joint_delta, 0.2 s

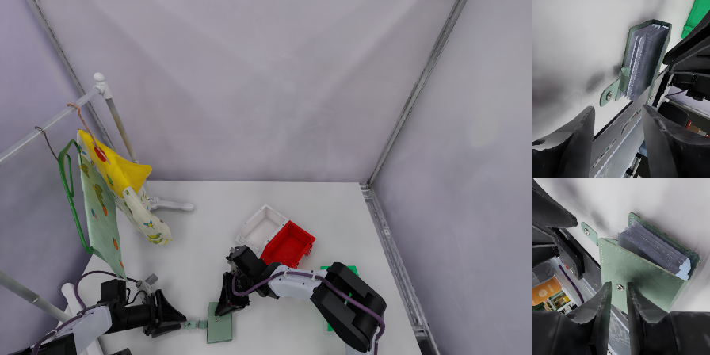R joints 50 108 57 -4 -33 51, 168 79 54, -12 73 -67, 11 -66 -74, 13. L joints 19 71 15 -30 56 -7, 141 200 43, 31 -77 -55, 23 -50 83, 39. Camera -59 -36 893, 68 -3 -73, -1 -100 3

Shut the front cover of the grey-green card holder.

R502500500488497503499 L541546506457570605501
